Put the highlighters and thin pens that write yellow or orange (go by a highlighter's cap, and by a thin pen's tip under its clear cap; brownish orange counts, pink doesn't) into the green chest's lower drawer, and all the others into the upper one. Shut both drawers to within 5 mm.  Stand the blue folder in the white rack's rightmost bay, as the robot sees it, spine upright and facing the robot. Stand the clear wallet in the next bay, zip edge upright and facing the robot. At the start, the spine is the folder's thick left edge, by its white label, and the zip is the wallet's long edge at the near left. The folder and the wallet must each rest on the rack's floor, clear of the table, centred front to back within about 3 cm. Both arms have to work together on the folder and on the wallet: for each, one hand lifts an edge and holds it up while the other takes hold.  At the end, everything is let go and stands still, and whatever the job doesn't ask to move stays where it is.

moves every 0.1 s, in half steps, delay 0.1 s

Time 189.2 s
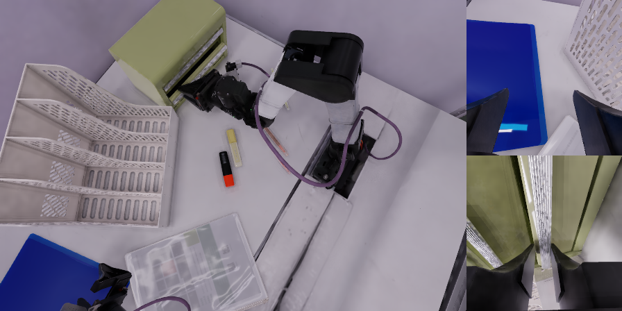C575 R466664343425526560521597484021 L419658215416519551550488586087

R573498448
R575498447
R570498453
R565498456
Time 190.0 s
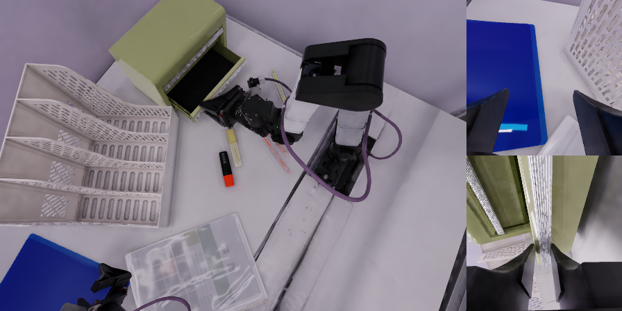C575 R482664330425526560521596484021 L419658215416519551550488586087

R524496489
R519496492
R515496494
R515496494
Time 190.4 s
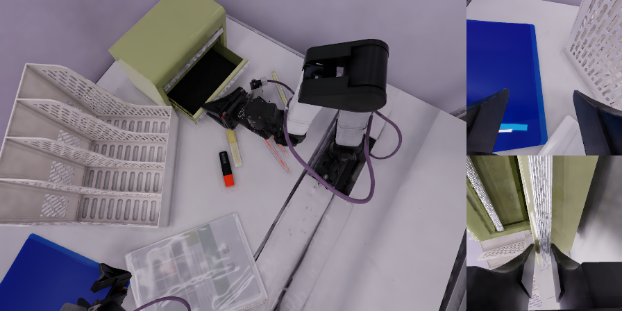C575 R483664329425526560521596484021 L419658215416519551550488586087

R515496494
R515496494
R515496494
R514496495
R509496499
R505496504
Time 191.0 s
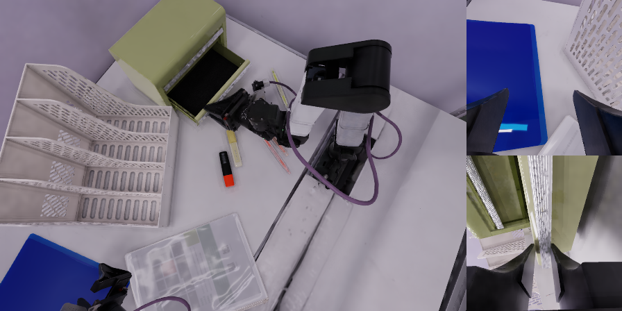C575 R485664328425527560521596484021 L419658215416519551550488586087

R502496506
R502496506
R502496506
R502496506
R502496506
R502496506
R501496504
R501496504
R499496503
R499496506
R499496506
R499496506
R499496503
R499496503
R499496503
R501496504501502502514
R501496504501500502513
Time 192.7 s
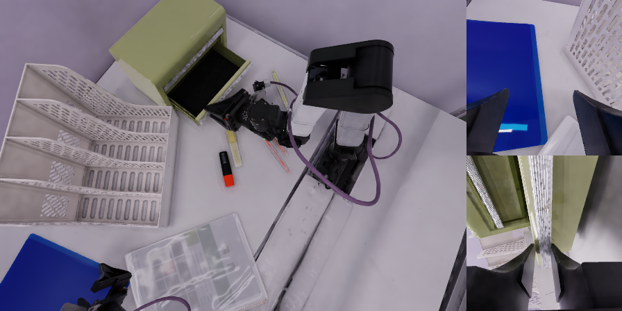C575 R485664328425527560521596484021 L419658215416519551550488586087

R501496504501502502512
hold
R498504497
R497504495
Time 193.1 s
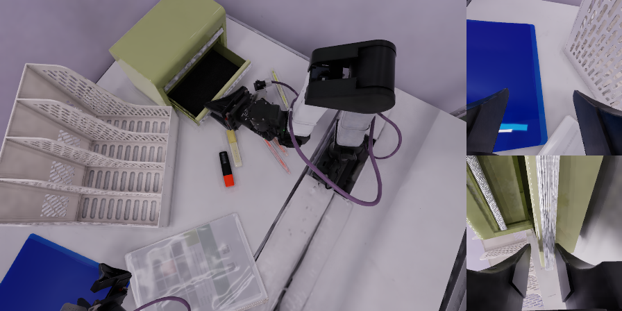C575 R486663329426526562520597484033 L419658215416519551550488586087

R497504495
R502502489
R509500484
R528496477499494498500
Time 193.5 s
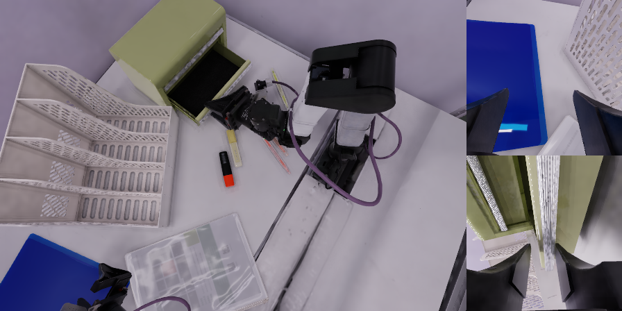C575 R486662329427526563520597484033 L419658215416519551550488586087

R539494469498492497500
R553502481497482478500
R558512497496474459500
R564530510495464438500
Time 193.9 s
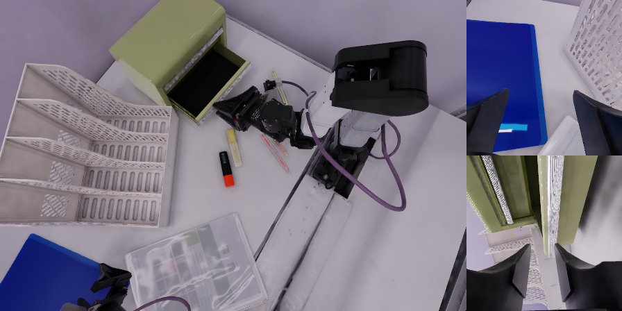C575 R493658328426525562520597485033 L419658215416519551550488586087

R574560513493458422500
R575592500488450407500
R571596491484446405500
R571582488482444409500
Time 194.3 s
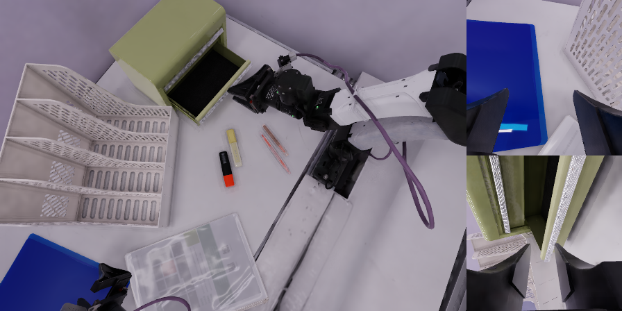C575 R504656337430541558544589490033 L419658215416519551550488586087

R576570485482444413500
R578558486480444417500
R580548490481444421500
R580546494481446421500
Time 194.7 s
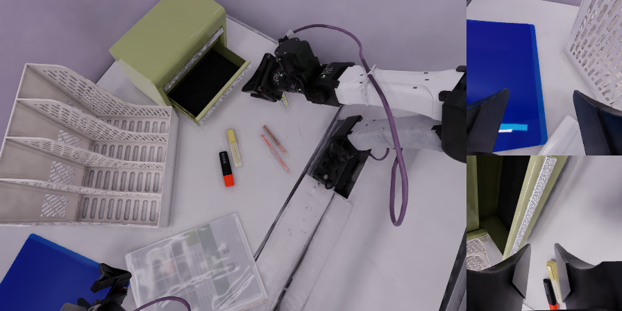C575 R515662342443568546576565497033 L419658215416519551550488586087

R584542496480448424500
R583536497481450429500
R582530503483454432500
R572526502484460441500
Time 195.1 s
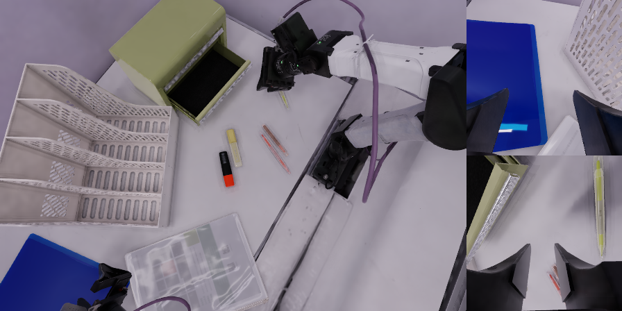C575 R527666345463587534593535511033 L419658215416519551550488586087

R564522502486466447500
R548516499486474461500
R535512498488482472500
R522508497489486481500
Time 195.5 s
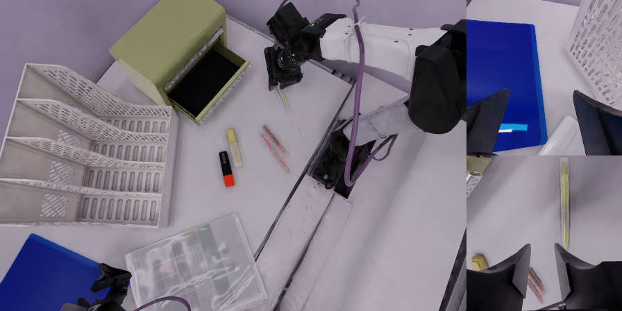C575 R535668347480594528596513524033 L419658215416519551550488586087

R513508498490490485500
R508506502489492488500
R507506503489494488500
R507506503489494491500
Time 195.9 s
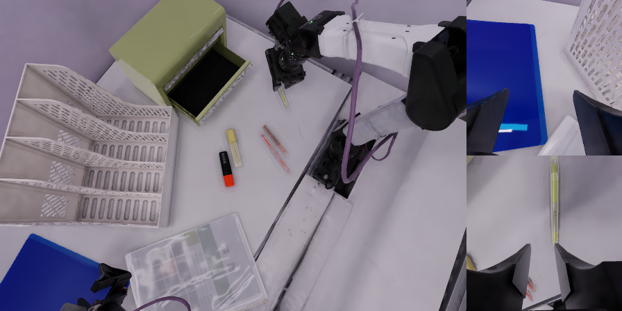C575 R538668347486595526596506528033 L419658215416519551550488586087

R506506501489496491500
R506506501489496491500
R506506501489496491500
R506506501490494492500
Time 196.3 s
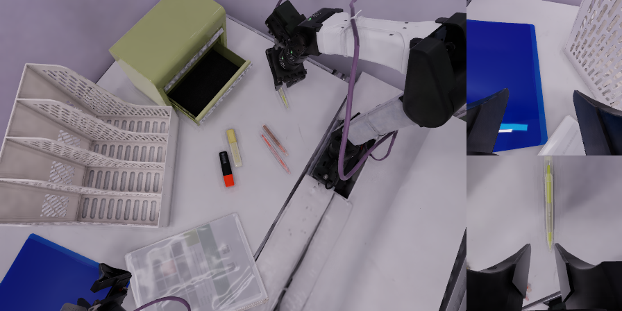C575 R540668348489596526595503530033 L419658215416519551550488586087

R506506501489494491500
R503506501490496492500
R499506498489498495500
R498506497491498497500
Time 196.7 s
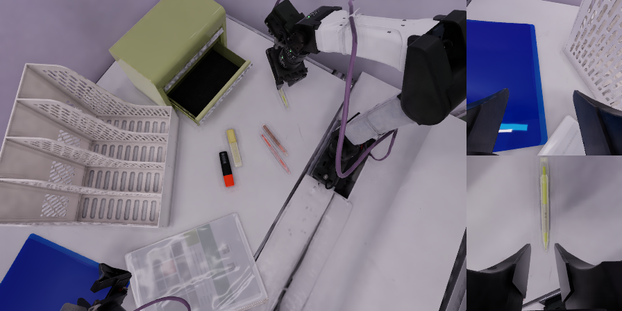C575 R541668349492596526595500532033 L419658215416519551550488586087

R498506497491498497500
R498506497489500498500
R497506495489500498500
R495506496489500498500
R495506496490500500500
R495506496490500500500
R495506496490500500500
R495506496490500500500
R495506496490500500500
R495504496490500500500
